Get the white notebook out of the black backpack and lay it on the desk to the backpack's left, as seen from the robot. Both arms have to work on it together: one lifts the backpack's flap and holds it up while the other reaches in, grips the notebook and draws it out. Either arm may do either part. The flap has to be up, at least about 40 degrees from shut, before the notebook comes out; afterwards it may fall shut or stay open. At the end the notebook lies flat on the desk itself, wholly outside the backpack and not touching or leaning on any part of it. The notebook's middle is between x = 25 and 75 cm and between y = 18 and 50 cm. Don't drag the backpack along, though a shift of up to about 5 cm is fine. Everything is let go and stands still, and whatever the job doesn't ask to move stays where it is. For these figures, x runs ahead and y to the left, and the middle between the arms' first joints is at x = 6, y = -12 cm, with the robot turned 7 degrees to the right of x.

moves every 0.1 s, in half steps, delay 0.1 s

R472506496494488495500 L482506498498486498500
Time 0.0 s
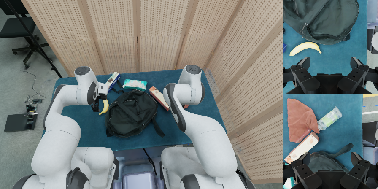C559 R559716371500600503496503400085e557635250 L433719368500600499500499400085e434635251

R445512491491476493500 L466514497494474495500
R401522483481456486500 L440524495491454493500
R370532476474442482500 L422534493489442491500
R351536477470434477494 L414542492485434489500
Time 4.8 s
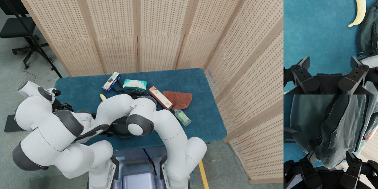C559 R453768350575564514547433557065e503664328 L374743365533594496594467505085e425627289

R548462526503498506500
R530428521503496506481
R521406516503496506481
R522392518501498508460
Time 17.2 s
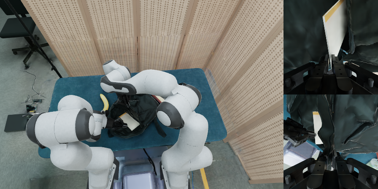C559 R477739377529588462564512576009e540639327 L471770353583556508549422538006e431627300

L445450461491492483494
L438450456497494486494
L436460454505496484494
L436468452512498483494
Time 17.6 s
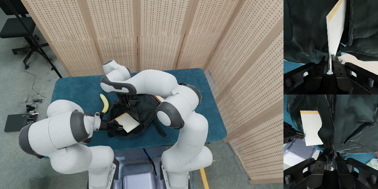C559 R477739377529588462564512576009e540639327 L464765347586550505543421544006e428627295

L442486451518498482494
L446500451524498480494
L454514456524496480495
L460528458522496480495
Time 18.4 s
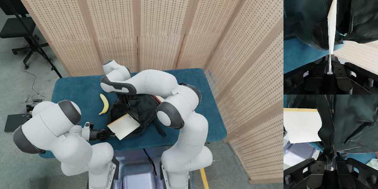C559 R477739377529588462564512576009e540639327 L452767334593536512531411533006e419629303

L489520507507500495518
L500512518506498497510
L511510531506498497500
L521512540508496497500
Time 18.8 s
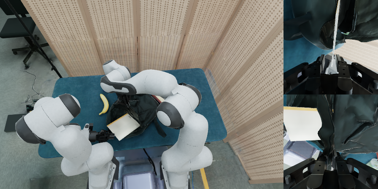C559 R477739377529588462564512576009e540639327 L451770333593534511529410532025e416632311

L525514540508498499492
L525516538506498499492
L515514529506498499478
L508514523506498499483
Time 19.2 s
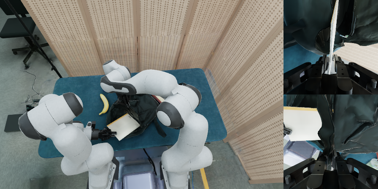C559 R477739377529588462564512576009e540639327 L455771338594533511529410532013e417633315

L501510516506496499487
L497514514506496501493
L493508509504496502494
L491502507502496502494
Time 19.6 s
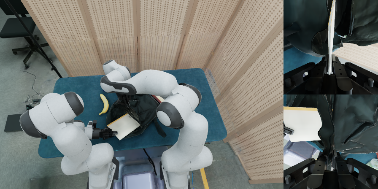C559 R477739377529588462564512576009e540639327 L456770338594532511527409530006e417633316

L488488503
L484474499
L484474499
L484478499500494502494
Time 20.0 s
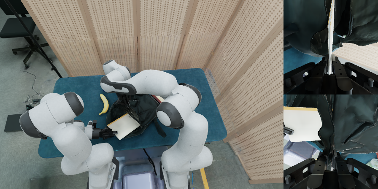C559 R477739377529588462564512576009e540639327 L455769339594532511527408529006e417633315

L486484497500494502495
L488488495500494502495
L488490495498494502495
L488492495498494502495
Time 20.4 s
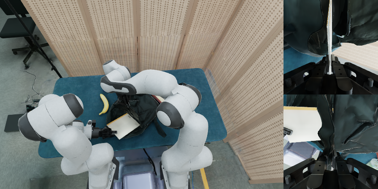C559 R477739377529588462564512576009e540639327 L455768339594532511528408529005e418632312

L490492495
L492494497
L496498498
hold
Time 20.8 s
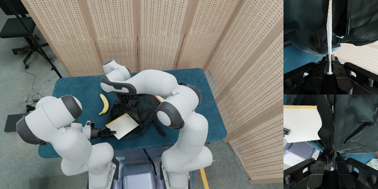C559 R477739377529588462564512576009e540639327 L453767338594532513527409531005e418631310

hold
hold
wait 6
L490470495497502506495
L479440490491502511495
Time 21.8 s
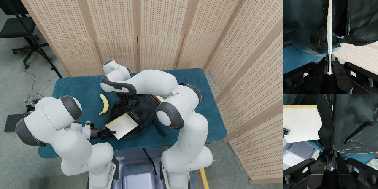C559 R477739377529588462564512576009e540639327 L453767338594533513528409531005e419630306

L461402488487500515495
L449374491484494519496
L431358506493490513496
L422354515497488510496
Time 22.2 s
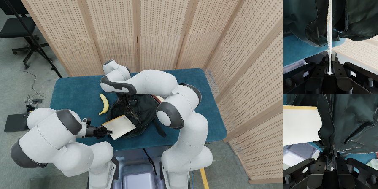C559 R477739377529588462564512576009e540639327 L447756336592539506535413536005e425627289

L398382519500492504496
L374410521
L348446517
L330476511497498494496
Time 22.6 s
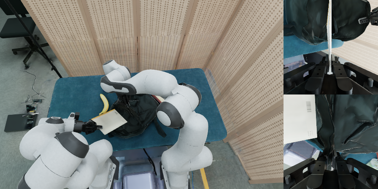C559 R477739377529588462564512576009e540639327 L432739339589544510538415535005e434628271

L321502506495500491496
L315520504495502490496
L317542502497504486496
L319556502497506486496
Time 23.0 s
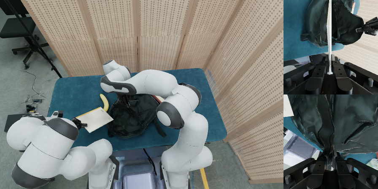C559 R477739377529588462564512576009e540639327 L408737340588546513539415537005e424627283

L329574501499508484496
L335588501499508484496
L365608504502506482496
L391622508504504482496
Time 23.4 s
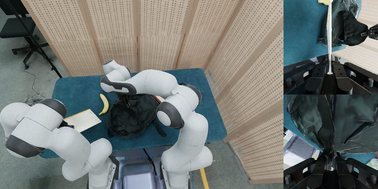C559 R477739377529588462564512576009e540639327 L385746340589545511538415536005e406633304

L427626512508502481496
L455622512512502479496
L475602514514500479496
L483584513514498479496
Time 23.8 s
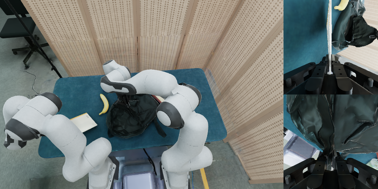C559 R477739377529588462564512576009e540639327 L374765339591540510534413534005e391647320

L487552513512498483496
L487528511509496487496
L487518513505496492496
L491514513503496494496
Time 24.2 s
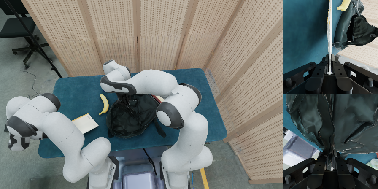C559 R477739377529588462564512576009e540639327 L374770339593535511530410530005e385653324

L491512513502496496496
L491512511503496494496
L493512509503496494496
L495510506
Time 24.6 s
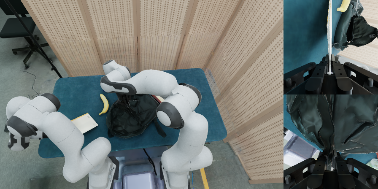C559 R477739377529588462564512576009e540639327 L373771341593533512529409530005e384655325

L498508504
L498506502
hold
hold
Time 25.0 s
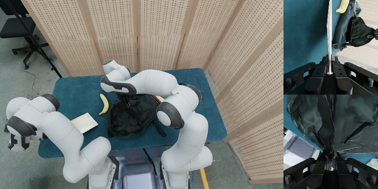C559 R477739377529588462564512576009e540639327 L373772341594531513527408529005e382657326

hold
hold
hold
hold
R500502500500500500515 L498512498493500507514
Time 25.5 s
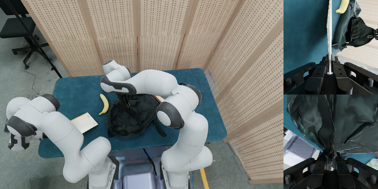C559 R477739377529588462564512576009e540639327 L373772341594531513527408529005e382657326

R500502500500500500515 L496524496489500511505
R498498502500500500530 L495532491482500517509
R499486512502500500522 L499530488480500518500
R494462524504500500528 L502528482476500520507
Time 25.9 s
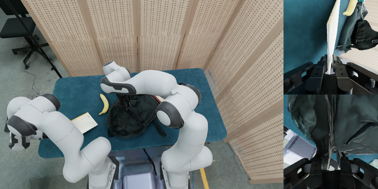C559 R477741376529587460564514575031e540639327 L370776341592538512532412534013e383657326

R489444531504500500520 L500524476474502524500
R482424541504500500526 L499518470474502524506
R480408544502500498518 L497512466474504524500
R482406543502500498530 L494500457482504517500
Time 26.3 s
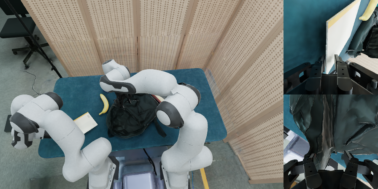C559 R475738378527588461564513575058e540640327 L368783340586550507542421546020e385657329

R482410543500500496524 L490488453489504509500
R489428537500500496515 L487478449496504504500
R493442532500500496506 L485474446
R500460526 L481460448500504500505
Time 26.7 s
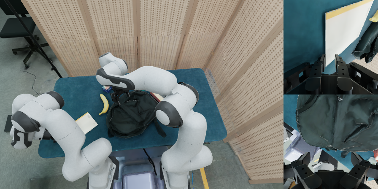C559 R471728382526588461564514576085e539641329 L364785336583555504546427551021e386656329

R506468521501500494500 L478446450500506498505
R508472519503500492500 L482418456502506498522
R511472517503500492500 L485392463502506496519
R511470517503500492500 L495398471504506496515
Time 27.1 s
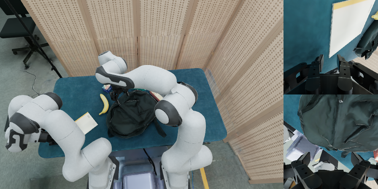C559 R470728382526588460564515576085e538641330 L361782331583556504547428552034e386655327

R513470517503500492500 L500394476502506496537
R512474519505500494500 L506402478502506496530
R509482515 L510408479500506496527
R505492507 L512416479500504496519
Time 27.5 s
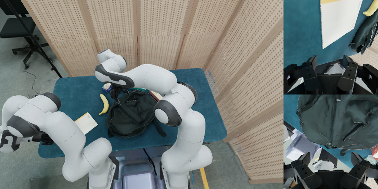C559 R471724384528588461564513575085e538642330 L358770330582557504547428550061e388649323

L516434479498504496510
R500504498 L516442479498504496511
R500504498 L518448480499506494510
L520450480499506494507
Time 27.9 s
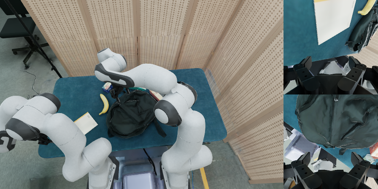C559 R472724384529588462564512576085e538642330 L357764330582557505547428550082e391646320

L520452480499506494500
L518452480498506496500
L516450479498506496500
L516450479498506496500
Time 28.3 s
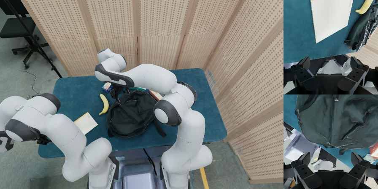C559 R472724384529588461564512576085e538642330 L357761330582556504547428550085e392645318

L516454479498506496500
L516462479498506496500
L518468480498506496500
L518470480498506496500
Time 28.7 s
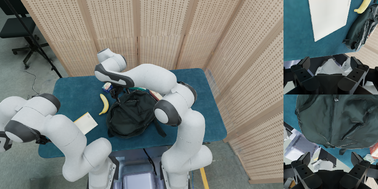C559 R472724384529588461564512576085e538642330 L357759329582557505547428550085e393644317

L518472480498506496500
L518472482498506496500
L515476485
L513484491
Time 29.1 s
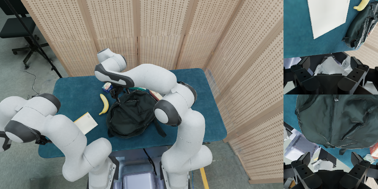C559 R472724384529588461564512576085e538642330 L358757328583556502547428550085e393643317

L510492495
L508500497
L504502498
L502504500
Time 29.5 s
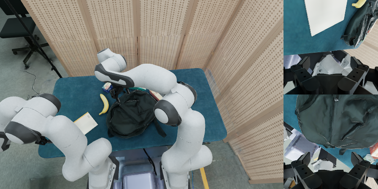C559 R472724384529588461564512576085e538642330 L360755327584555502547427550085e395642316

L498504500
L496504500
L496504502
L496504502
L496504502
L496504502
L496504502
L496504502
L496504502
L496502500
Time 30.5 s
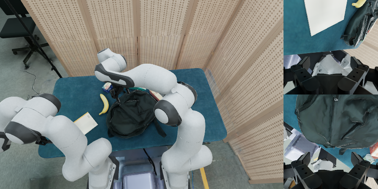C559 R472724384529588462564512576085e538642330 L360755327583555502547427550085e395642316

L498502500
hold
hold
hold
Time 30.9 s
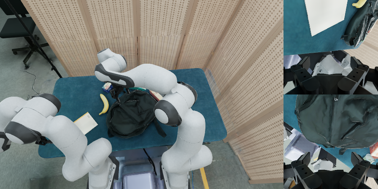C559 R472724384529588462564512576085e538642330 L360755327583555502547427550085e395642316

hold
hold
hold
hold
